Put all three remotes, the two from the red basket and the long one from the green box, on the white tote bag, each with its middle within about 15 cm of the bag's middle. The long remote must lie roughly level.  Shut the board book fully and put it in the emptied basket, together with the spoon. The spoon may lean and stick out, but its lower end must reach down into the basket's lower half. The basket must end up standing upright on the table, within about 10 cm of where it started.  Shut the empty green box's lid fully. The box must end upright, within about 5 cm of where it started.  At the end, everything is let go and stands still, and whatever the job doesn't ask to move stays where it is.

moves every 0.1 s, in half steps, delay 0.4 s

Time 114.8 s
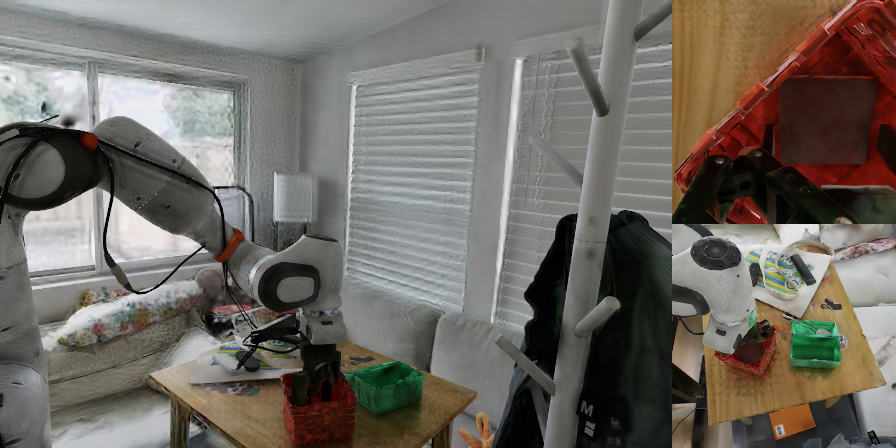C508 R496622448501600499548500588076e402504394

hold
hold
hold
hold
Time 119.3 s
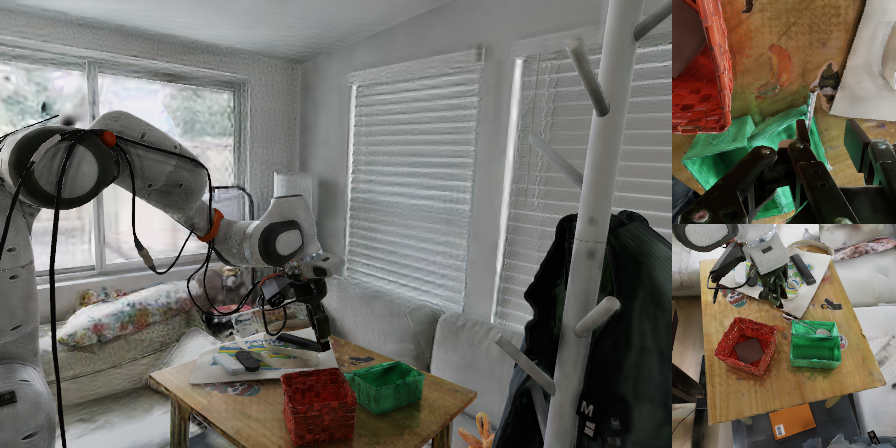C508 R498603486525597507473500596033e402504399

R508542499
R516560503
R520574503500498500500
R523576505
R523572505
R519558506
R517544505
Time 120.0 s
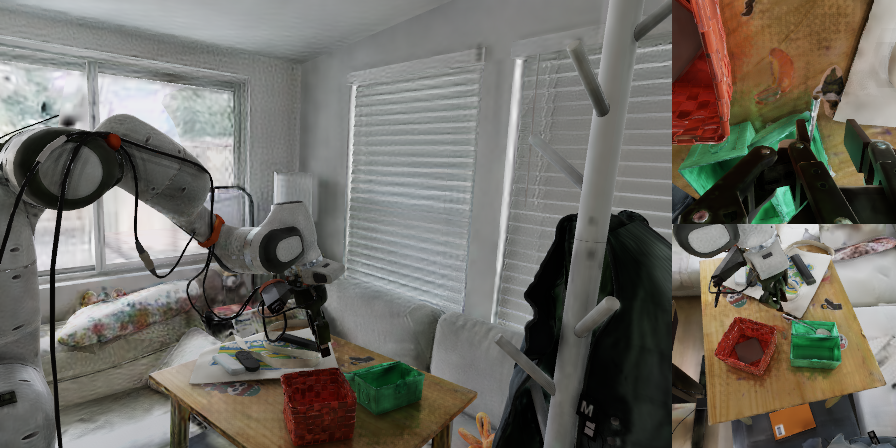C508 R498607486525597507473500596033e403505400

R514528504
R511518500
R511510500
R508508499
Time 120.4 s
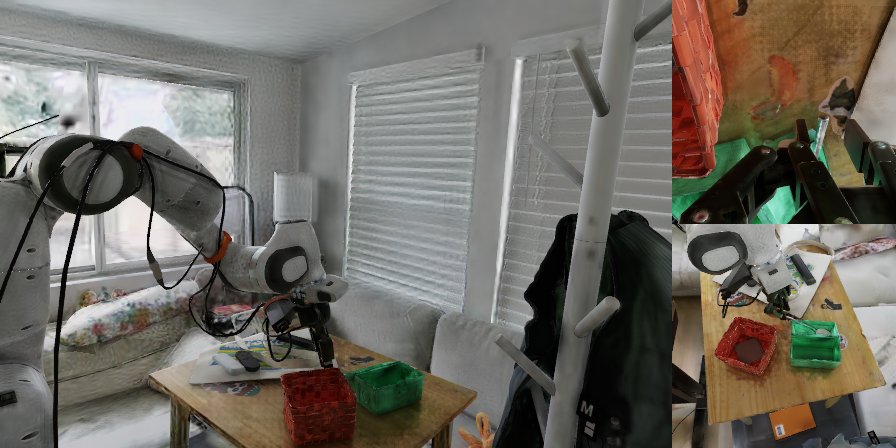C508 R500617487525597507472500596033e408506404

R508506499500500500468
R508506499500500500468
R508508499500500500470
R508508499500500500480
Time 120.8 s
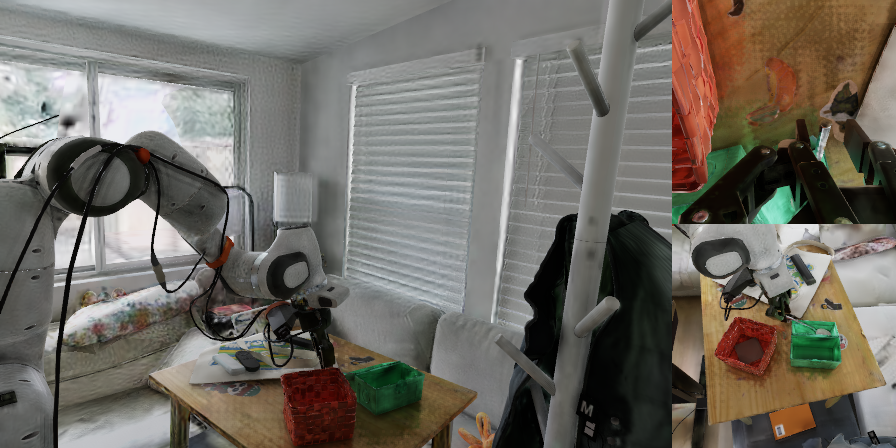C508 R501620487525597507472500596033e410507405

R508508499500500500489
R508506499500500500493
R506496500500500500493
R504486501500498500493
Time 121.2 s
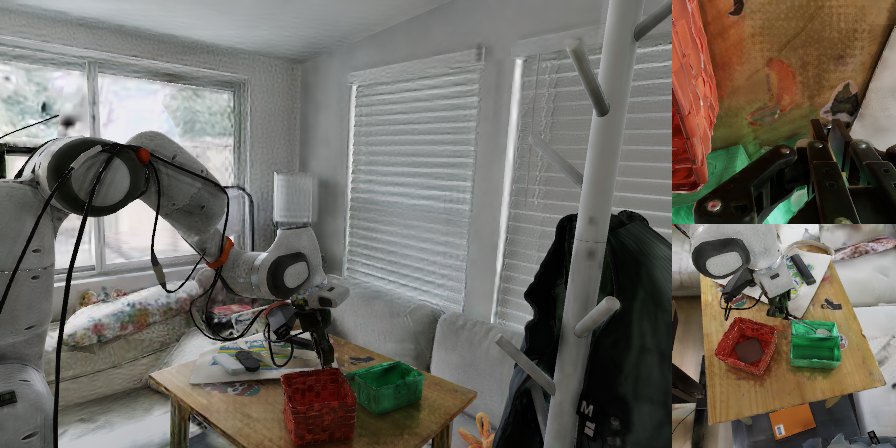C508 R501620487525597507472500596010e410507405

R503460501
R501432502
R498408501
R490392497
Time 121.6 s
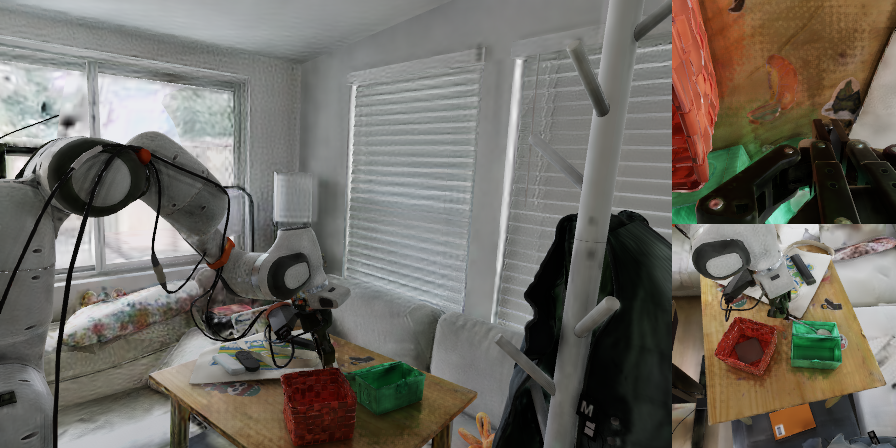C508 R502620487525597507472500596008e410507405

R485404495
R479422495498496505493
R475450496498496507493
R474472499499496509493
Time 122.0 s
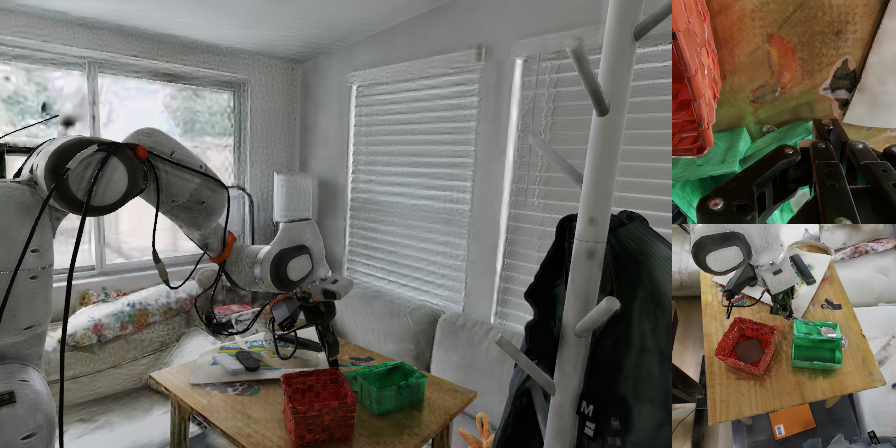C508 R504614488527596508473500596008e409507404

R475484500501496508493
R475486502501496508493
R477486502501496508493
R477486502501494508493
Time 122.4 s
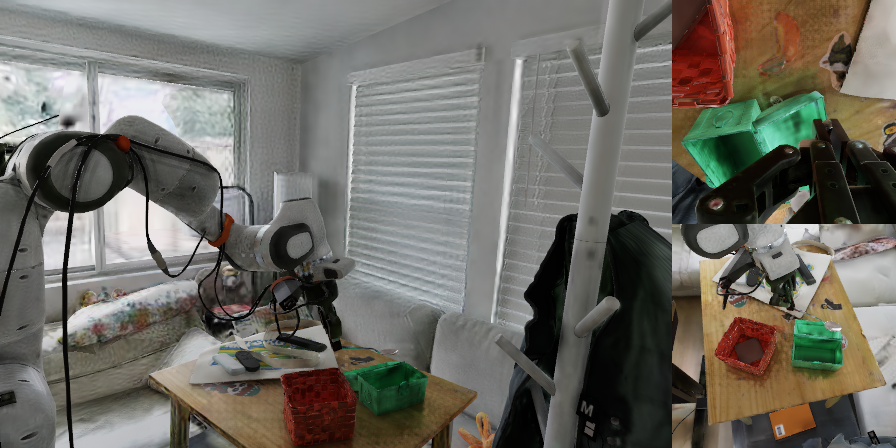C508 R505604487528596507473501596008e406505402

R481486500500496506493
R487488500
R493492498
R497498499
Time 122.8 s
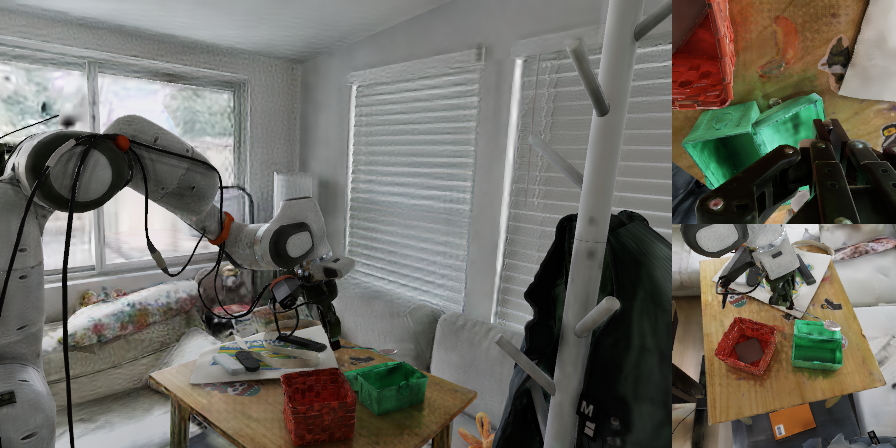C508 R504604487527596507473500596008e406505402

hold
R502504499
R502504499
hold
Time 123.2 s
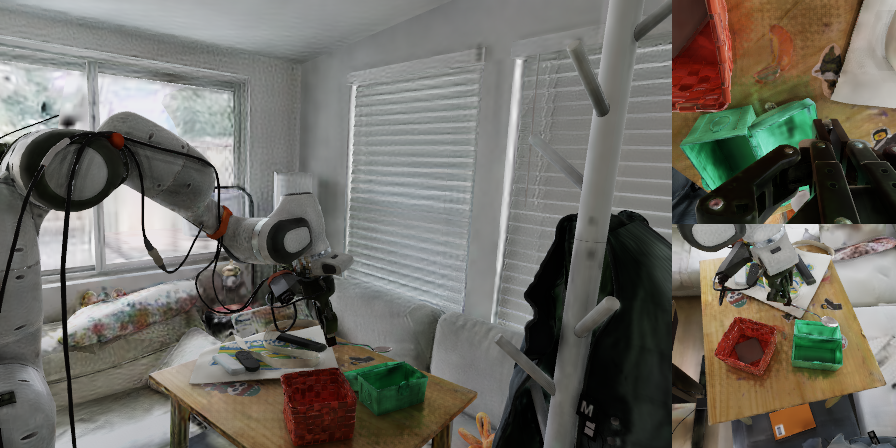C508 R502602487525597507471500596008e405505401

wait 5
R495498493
R491490486499500503493
R480474467498500505493
R468456450497500510493
R453430426496500514493
R439412405497500516493
R426406386496500518493
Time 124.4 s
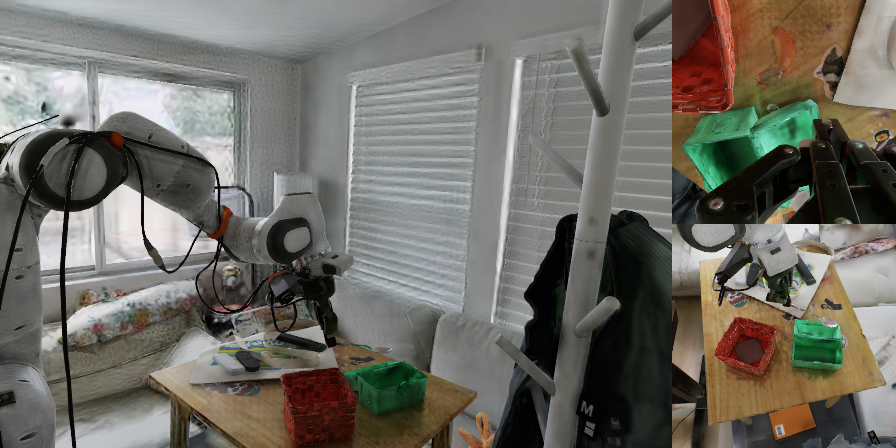C508 R502602486524597507472500596008e404505400

R418410374497500520493
R412428365495500523493
R410444364494500525493
R415472373496500525493
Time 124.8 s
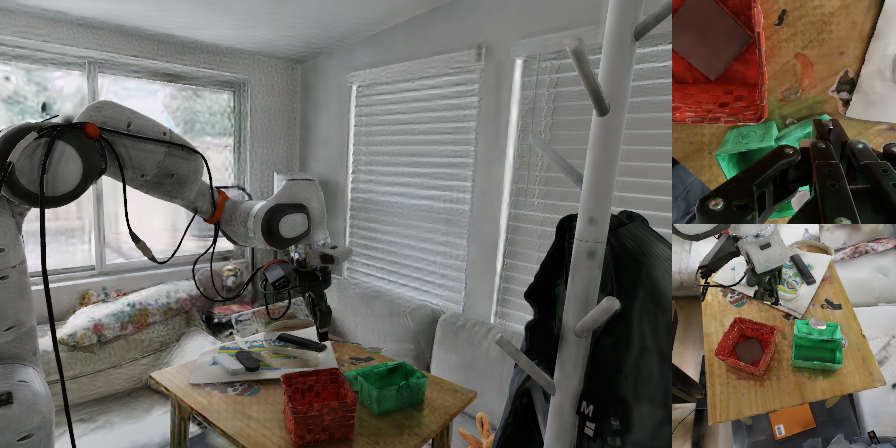C508 R496594477516599504472501596008e399504395

R423492385496502525493
R440522409498502520493
R453542427499502515493
R468562452501500510493
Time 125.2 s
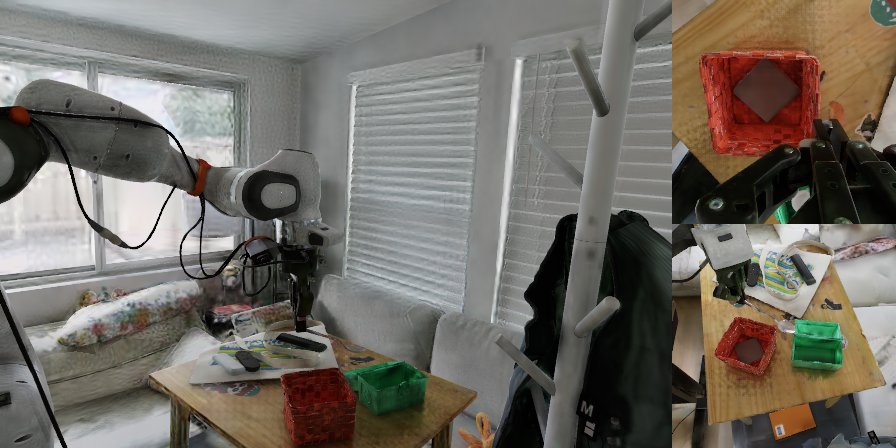C508 R484583458503600499472502596008e388503385

R479574469
R490574484
R502572493
R506562498505502496493
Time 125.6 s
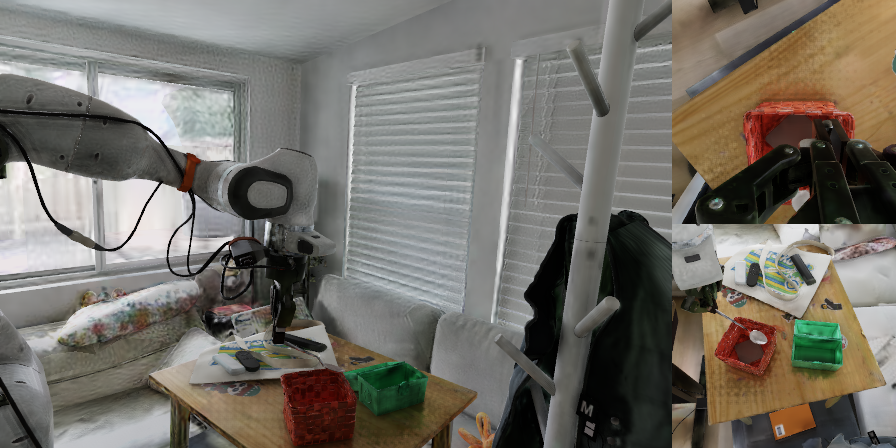C508 R475585445492600496472501596008e383503380

R511554500505502496493
R511542500505502496493
R513532502505502496493
R513522502505502496493
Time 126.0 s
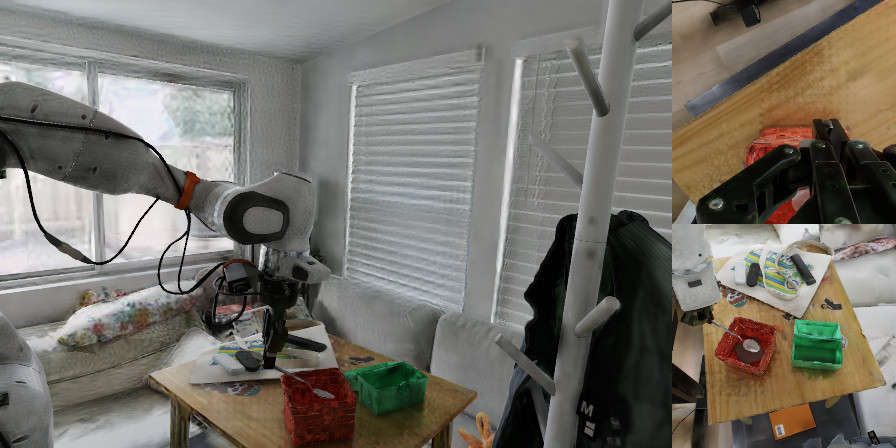C508 R472596442489599495471501596008e382503379

R513516502505502496493
R513510502505502496493
R511510500
R511510500503502497525
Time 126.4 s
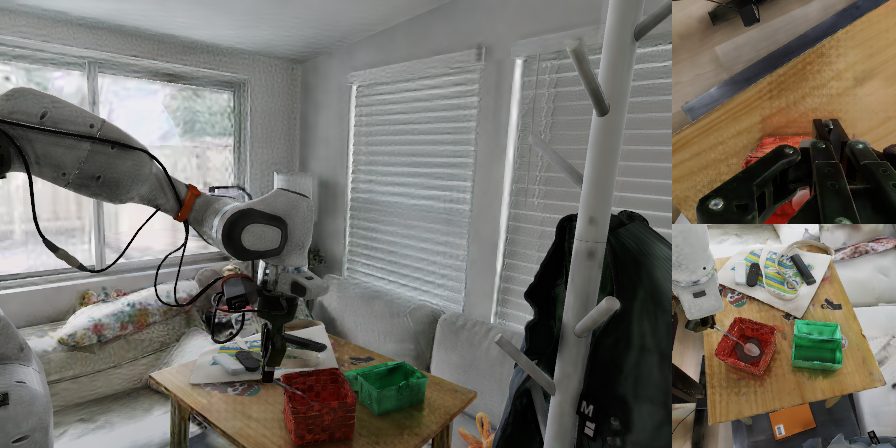C508 R472602442489599495471501596008e383503380

R511508500503502497525
R508508499503502497524
R506504500502502499515
R503500501502500499506
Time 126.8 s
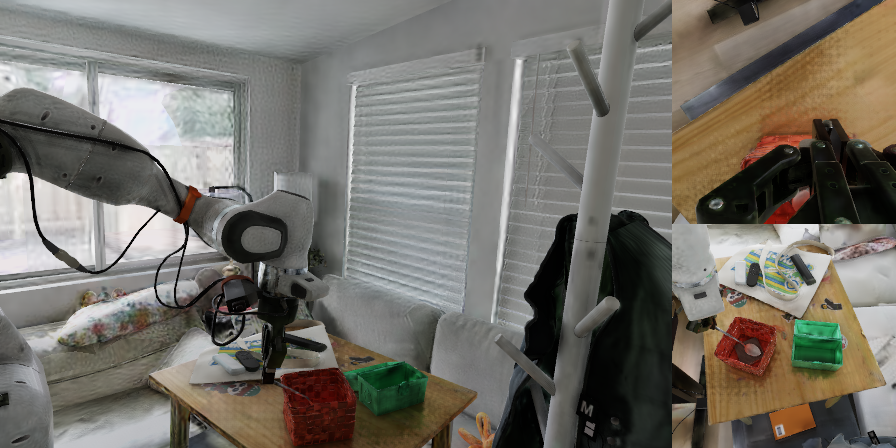C508 R472602442489599496471501596008e383503380

R501498504
R499498504
R498498505
R497498503
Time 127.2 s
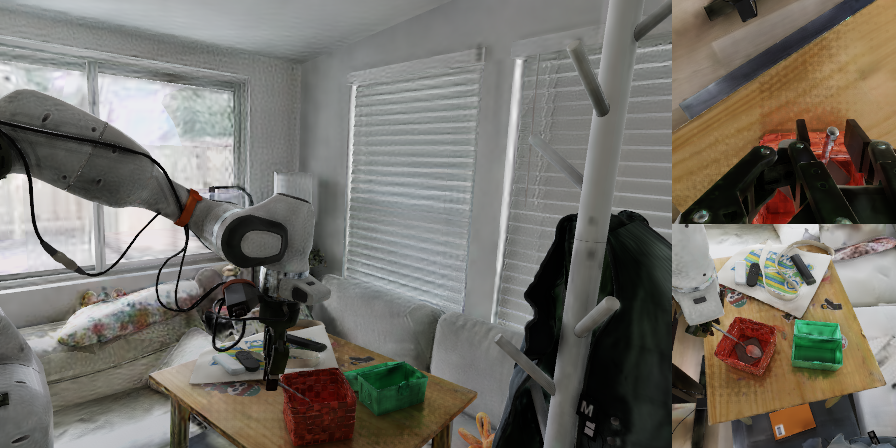C508 R473604442490599497472500596033e384503380

hold
hold
hold
hold
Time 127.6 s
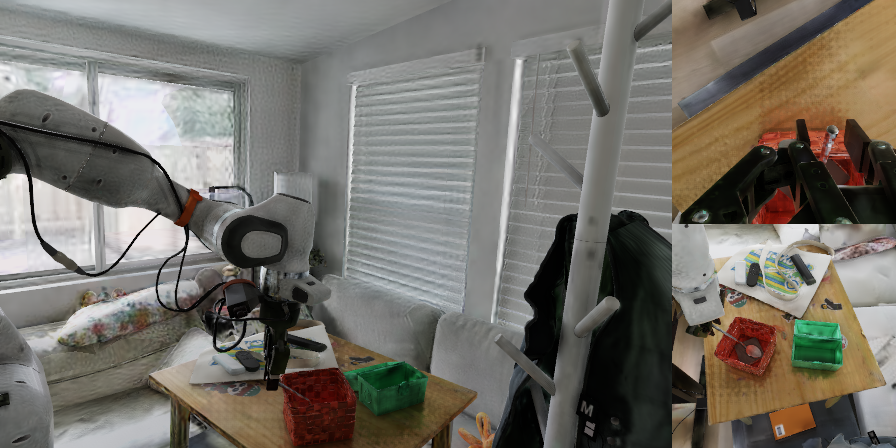C508 R474604442491600497472500596033e384503379

R500490500
R498484501
R496466501
R494450500498498501500
R498436507491490503500
R502428512484482508500
R520432527472466510500
R541444539460454514500
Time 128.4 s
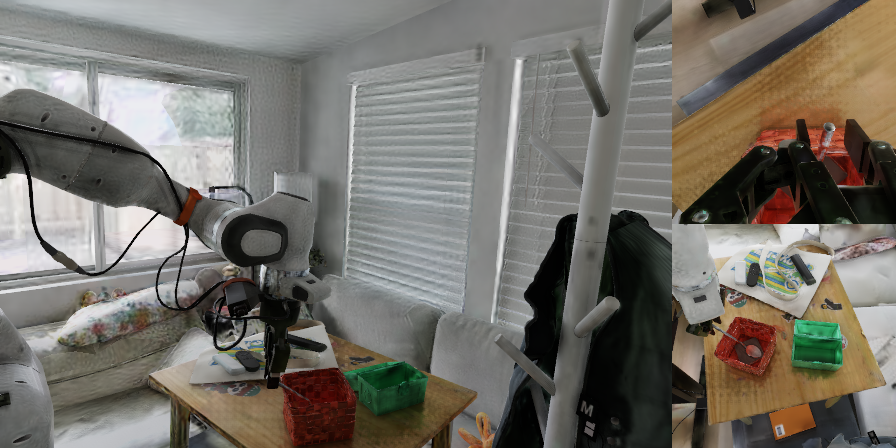C508 R474602443491600498472499596033e384503379

R565464553447440517500
R583480568439430519500
R596494579434426523500
R601498583432424524500
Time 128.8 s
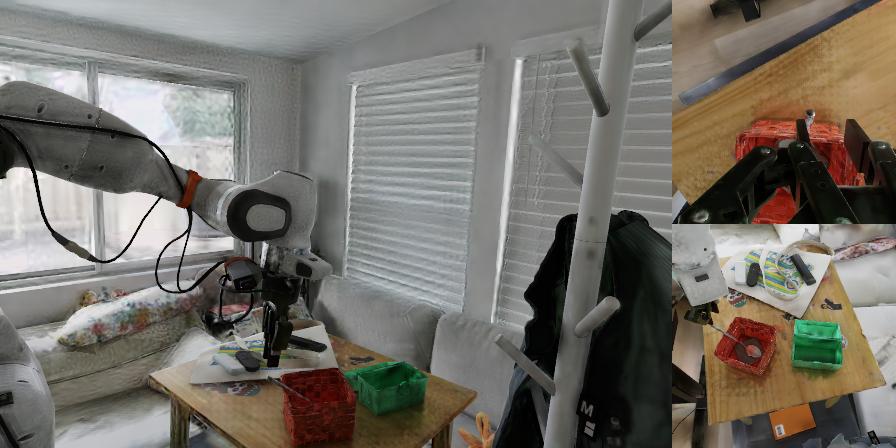C508 R473594445489599495465501594033e384503379

R601504581432424524500
R598506580434424523500
R591510578436424523500
R586514576438426522500
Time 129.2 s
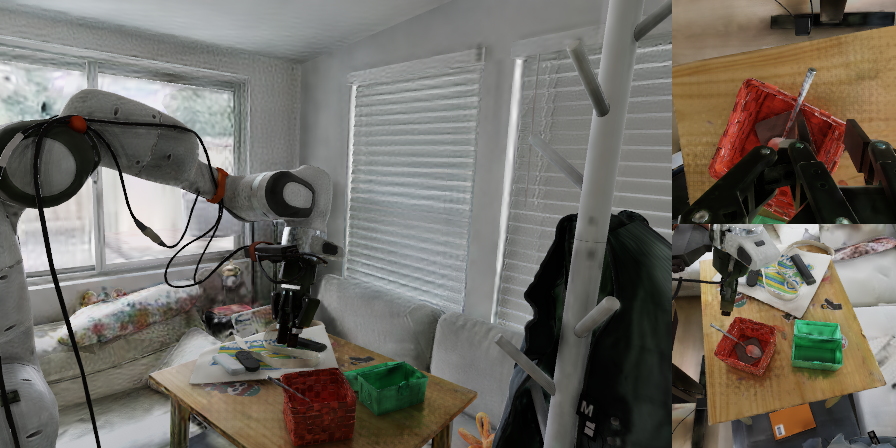C508 R481589454490593465432519571033e401505398

R583518573438426522500
R578522572438428522500
R576526571440428521500
R573528570442430521500
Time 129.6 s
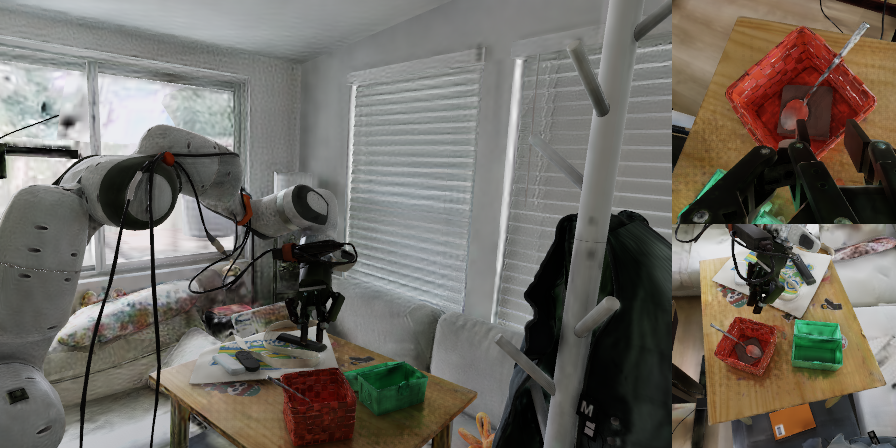C508 R493591465502577436408527529033e417515420

R564532560447438517500
R557534552454446514500
R546534541465458510500
R542534534475468509500
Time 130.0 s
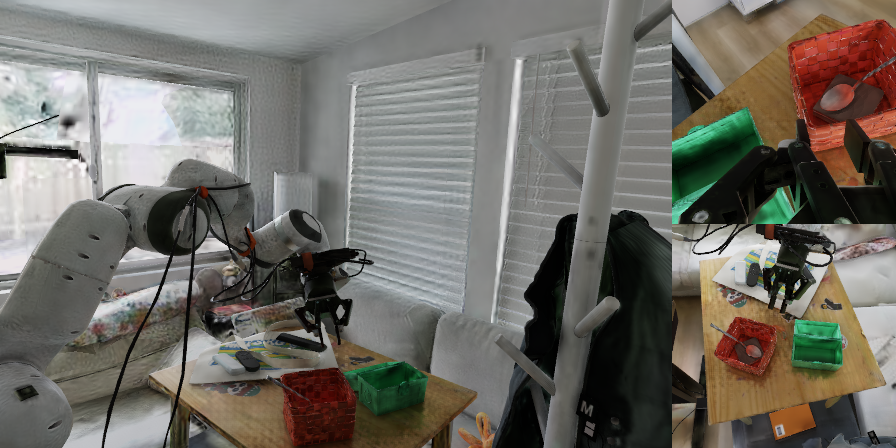C508 R503597475524556421403518483033e423527435

R531526523485480505500
R524520515492488503500
R520510510496492499500
R518502509
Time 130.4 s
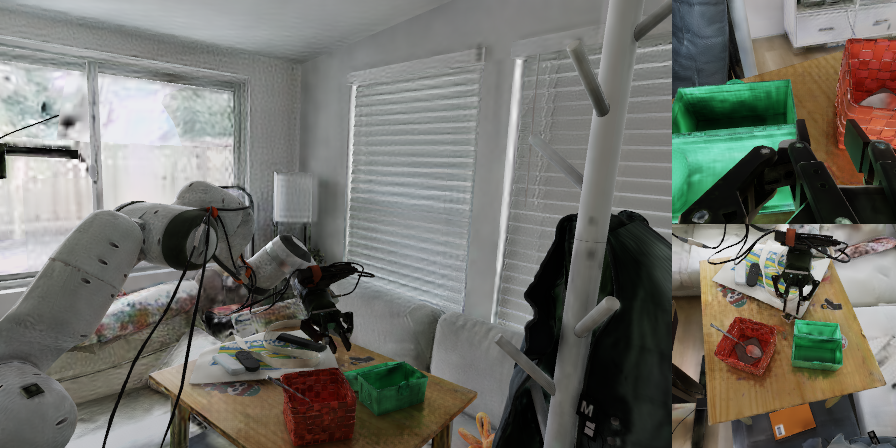C508 R508602482541542419410505457033e423534442

R515498507
R515498507
R515498507
R513500506
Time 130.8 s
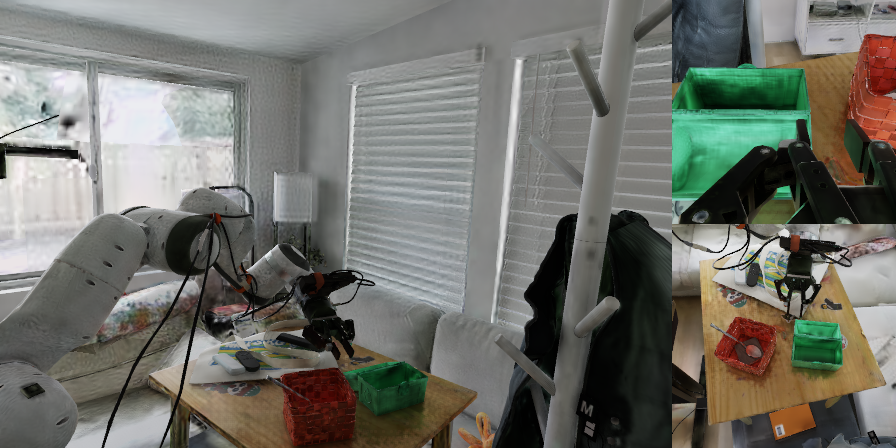C508 R510607483545538419413499451033e424537444

R508502504
R505504502
R504502501
hold
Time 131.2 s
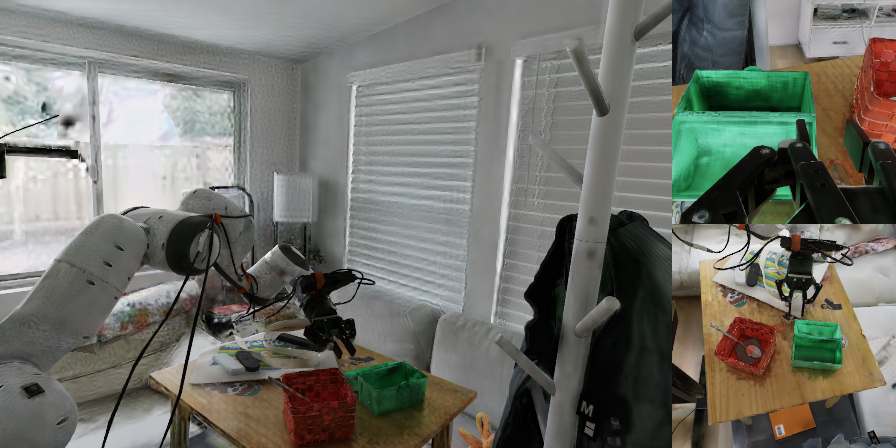C508 R511606484547537420414499449033e424537444

hold
hold
hold
hold
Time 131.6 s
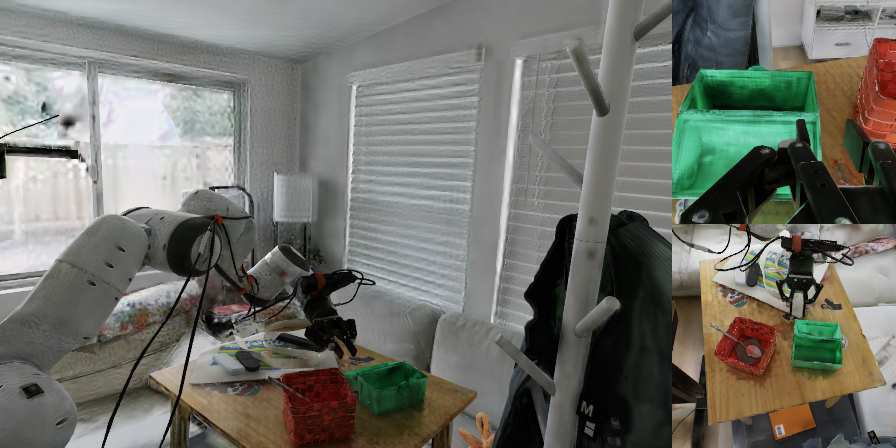C508 R512606484548537420414499448033e424537444

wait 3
R499506498
R501512496
R502530493
R503546490502502499500
R504560488
R505568483
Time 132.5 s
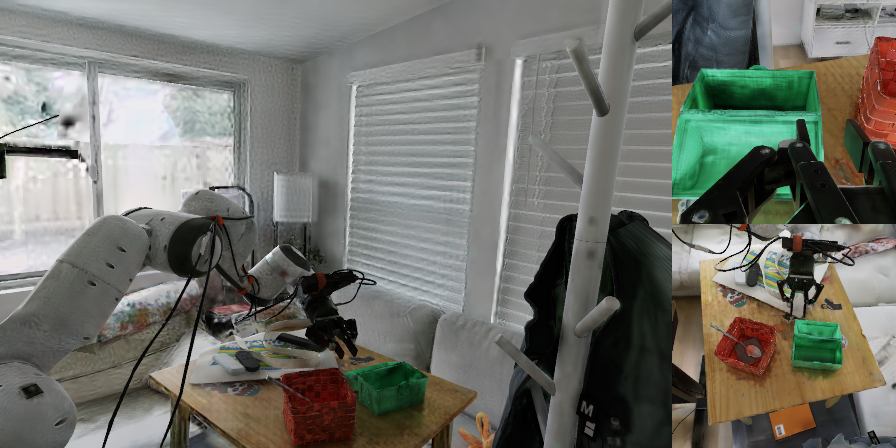C508 R512607484548537420414500448033e425538444

R502560482
R498550484503504497500
R497532486503504497500
R496520489503504497500
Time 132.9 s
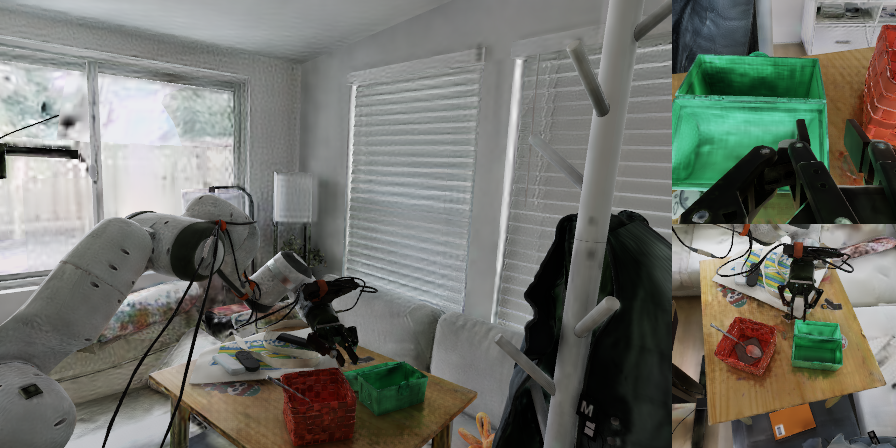C508 R513612484548537420415498448033e426540445

R494510489505504496500
R495506491505504496500
R493506492505502496468
R493506492505502496468
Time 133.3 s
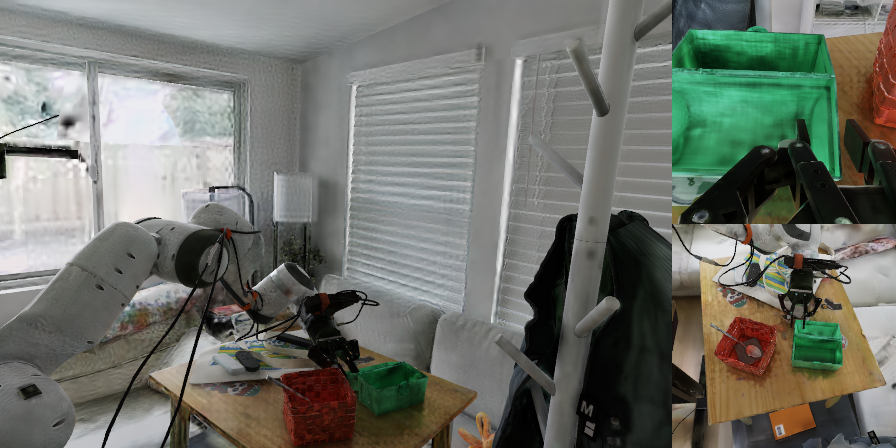C508 R514619483547537420414497448033e428542446

R493506492505504496470
R492504490503504497480
R493504492501502497490
R495504491500502500493
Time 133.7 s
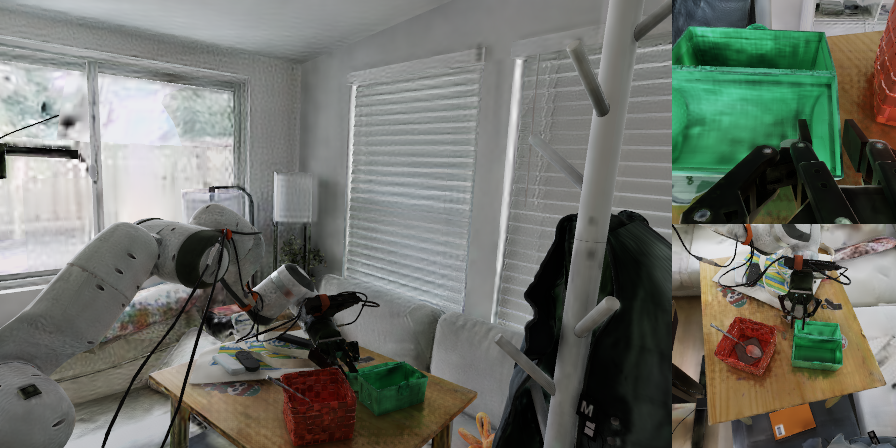C508 R514620483547537420414497449026e428543446

R495502491501500502493
R493502492501500502493
R494502494
R494502496
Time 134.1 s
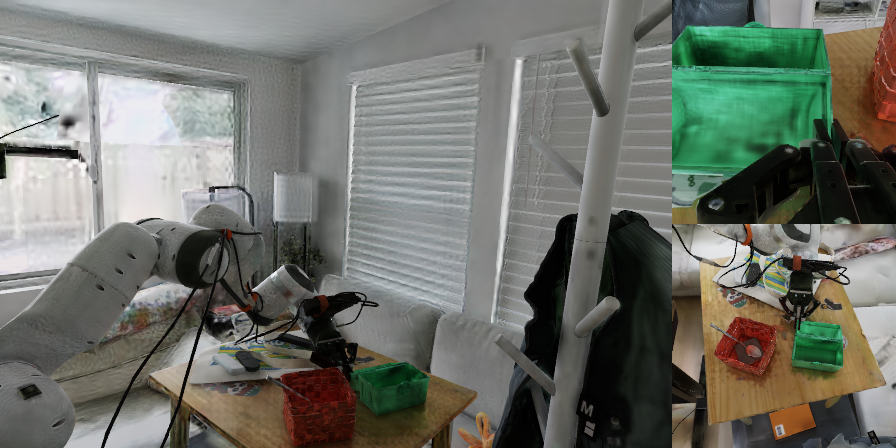C508 R514620483547537420414500449007e428542446

R496504499
R496504501
R497504503
R497504503
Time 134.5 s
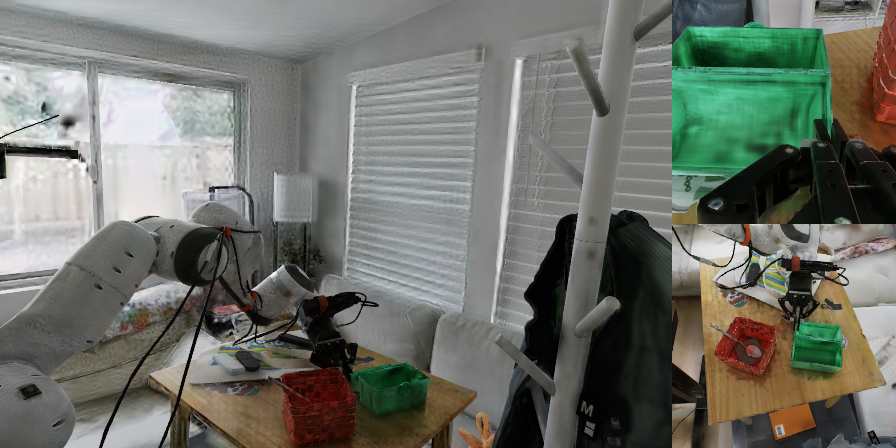C508 R514620482547538420414501450007e427541446

R497504503
R499504503
hold
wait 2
R501500502503500503493
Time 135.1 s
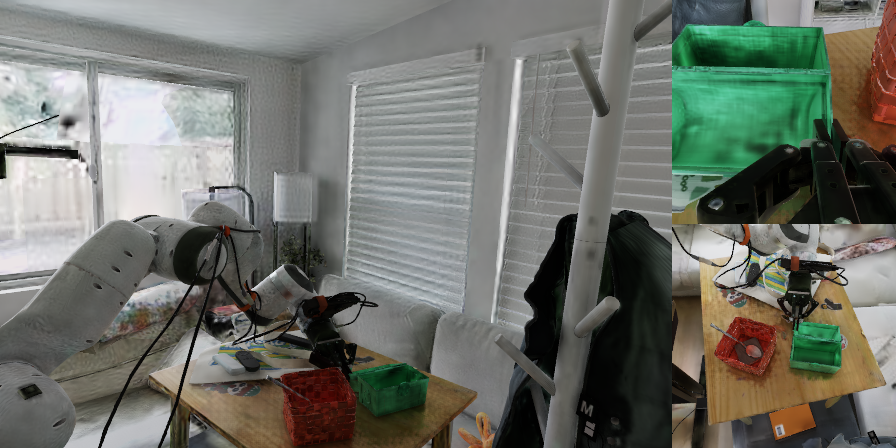C508 R514620481547538420414500450007e427541446

R499498503506500506493
R498492505519500512493
R498488507530500519493
R500480506546502528493
R501472504554502534493
R503468503564504537493
R505466502566504538493
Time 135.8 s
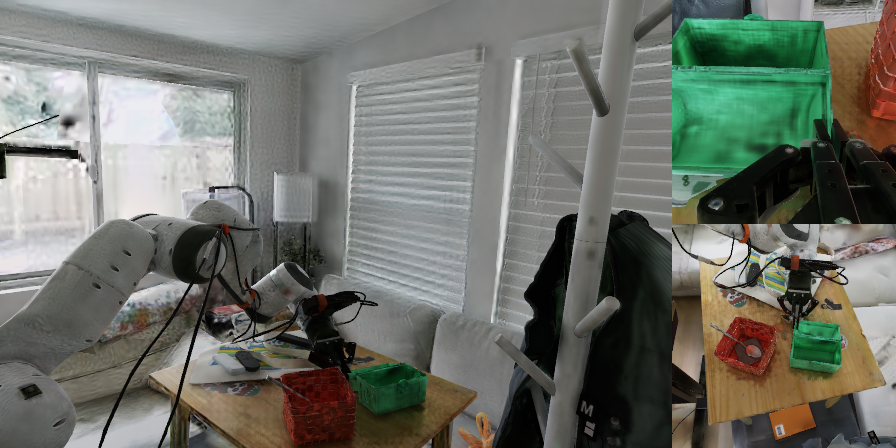C508 R513620483546542422413501450007e427539444

R504466501568504537493
R506468500568502536493
R508470497567504534493
R509474497566504532493
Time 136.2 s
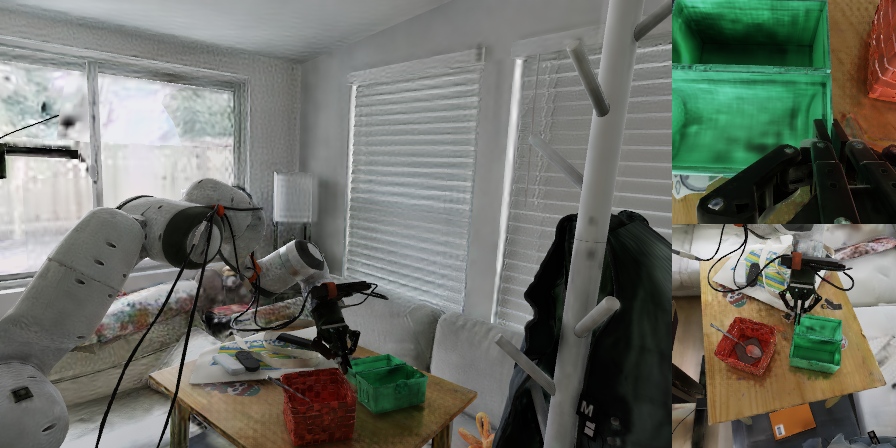C508 R512617485536564433412501453007e427531437

R510476492568504529493
R511478488567504527493
R511480483566504525493
R510480481566504524493
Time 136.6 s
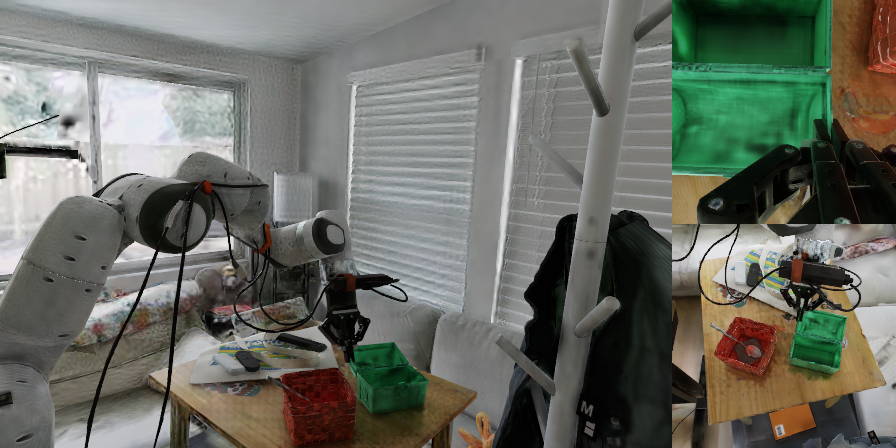C508 R513611487515592465409500459007e428520421

R509482478566504524493
R509482478565504522494
R508484476566504519494
R508484474565504517494
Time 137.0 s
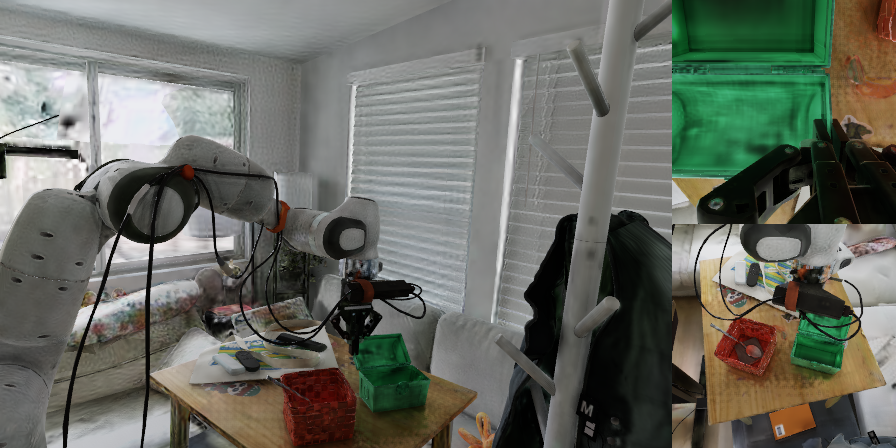C508 R515607487498600502406499465007e426515410

R507486472567504515494
R505486473567504515494
R503488473569504514494
R496490472569500514494
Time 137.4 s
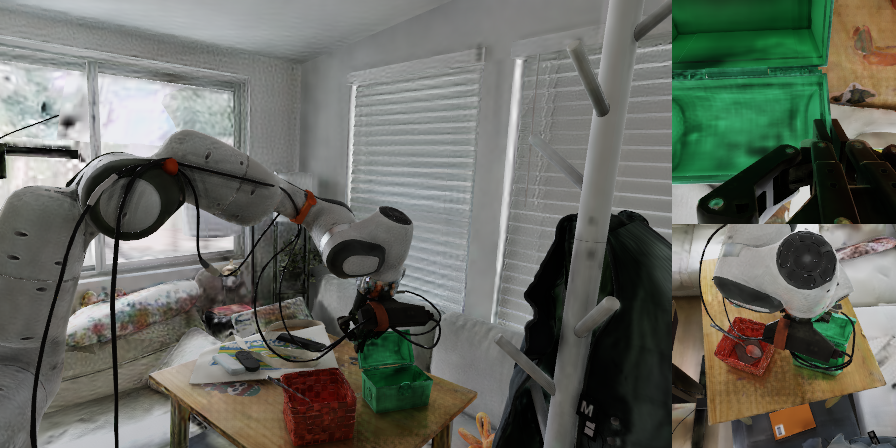C508 R517604485487593535405498470007e426512403

R494494472570498513494
R496496476570496513494
R495498479572492513494
R495502479572490511494
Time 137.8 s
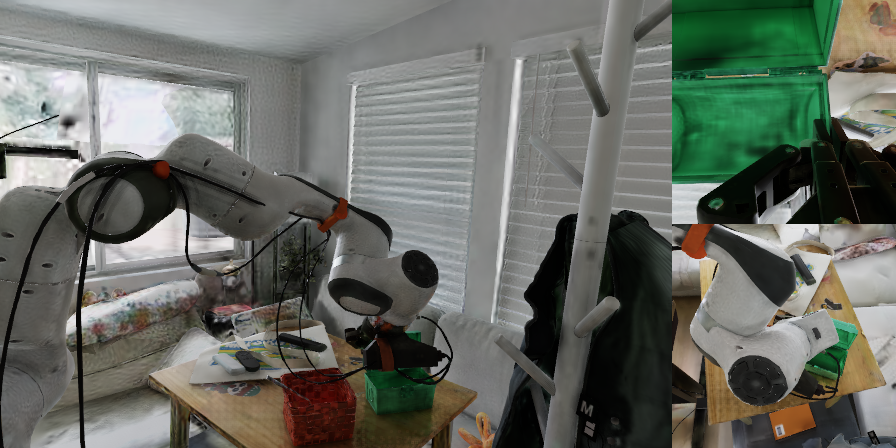C508 R520602482483571568403499477007e427512397

R494504483565490509494
R493504487555490506494
R493504492541488502494
R492504496530488500494
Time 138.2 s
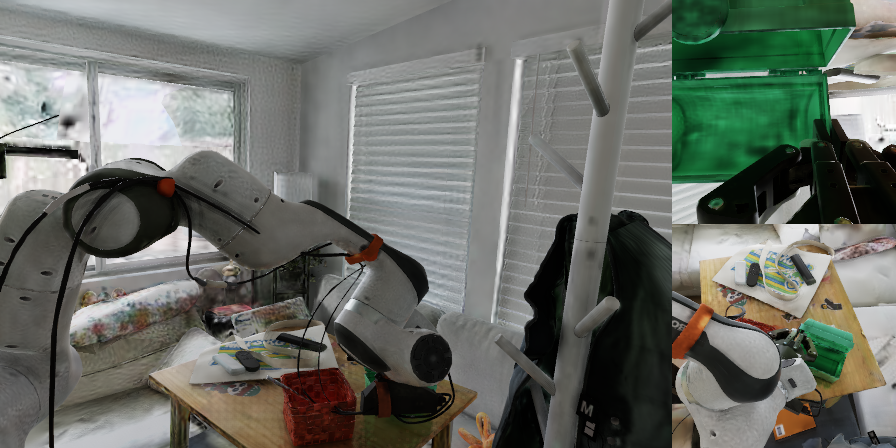C508 R522601476482536592402498482007e434515391

R492502503518488498494
R491500505509488495494
R489500506504488494516
R491500503502488493516
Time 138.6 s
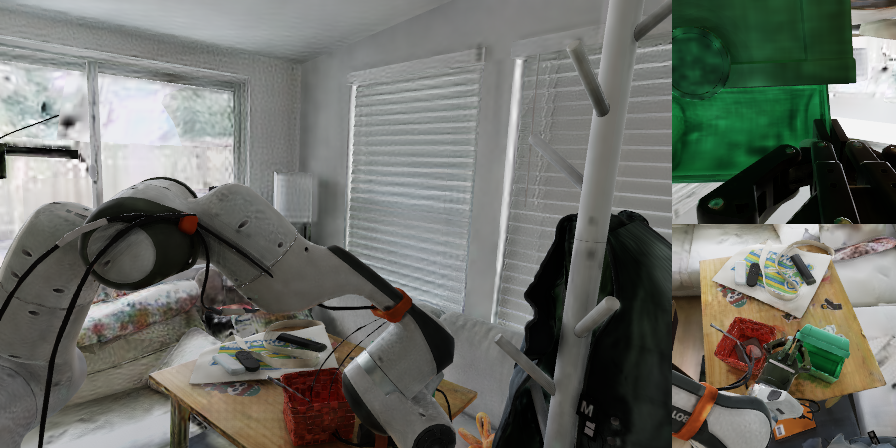C508 R522602473482508598402497483007e443522386

R491498503502488493515
R490496501502488493507
R494492500501490496500
R495490498501494497500
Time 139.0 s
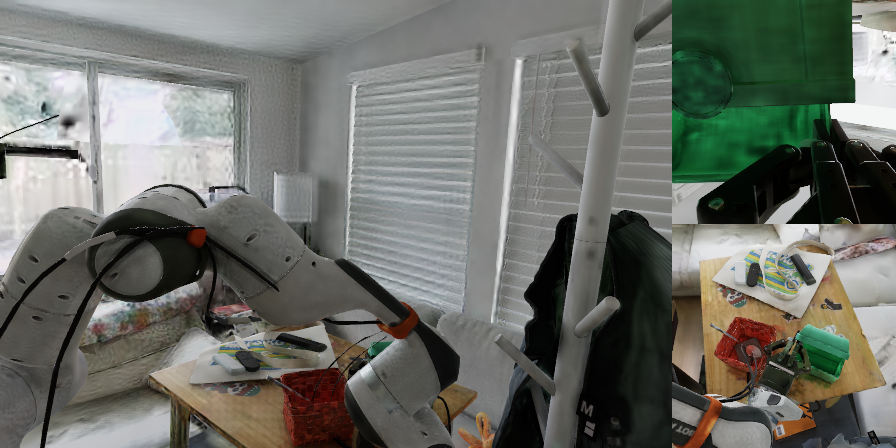C508 R522602473482503598402497482011e445524385

R497492497
R497496497
hold
hold
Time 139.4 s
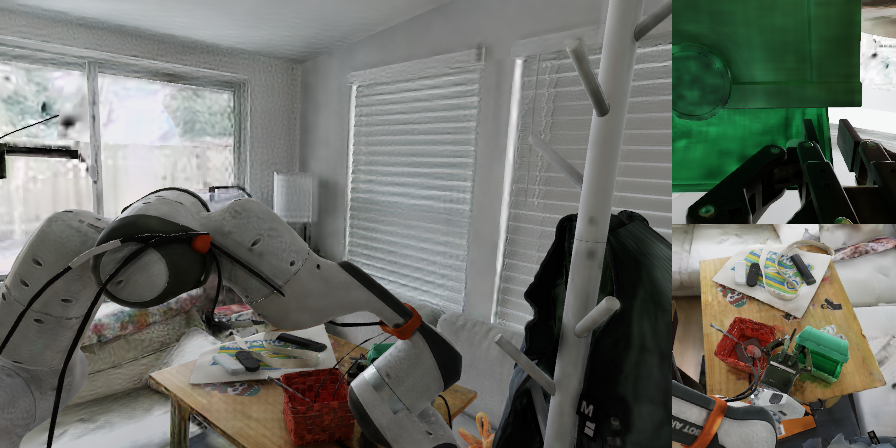C508 R521603474478503598402500478022e447525384

hold
R499502498496500501500
R500504494494500500500
R503508484484500497500
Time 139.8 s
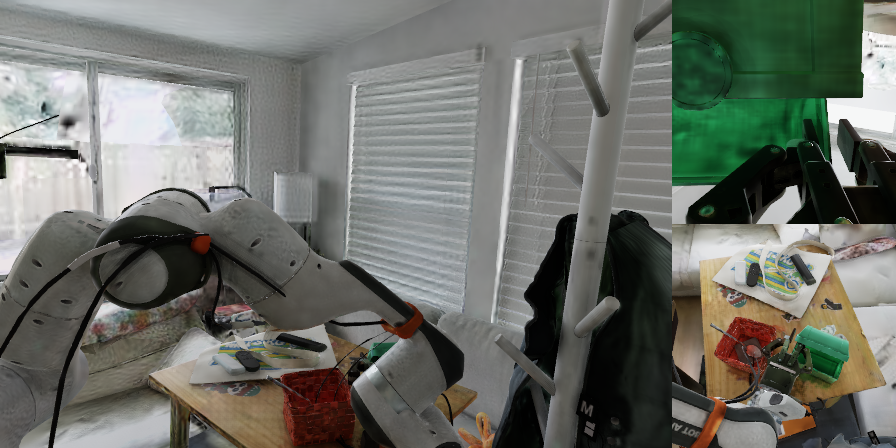C508 R521602474477503597403501477022e447525384

R508510474475502496500
R513514464466502493500
R514514457458504494500
R516510454455506493500
R516510454454506491500
R514508457454506491500
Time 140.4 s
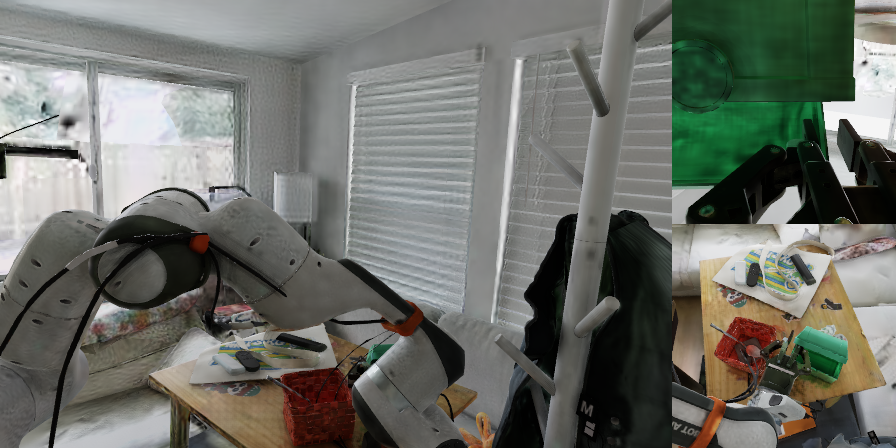C508 R521603472476506597403501475022e447525384

R513510457454506491500
R510504456456506490500
R509498454457506492500
R504482450459506491509
